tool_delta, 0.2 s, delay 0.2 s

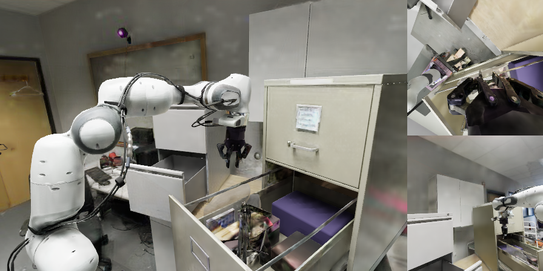R 101 323 765, -10 100 0, 98 10 20, 34. Camera 768, -1 25 97, 100 4 0

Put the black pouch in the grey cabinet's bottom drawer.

R420514501504502524499
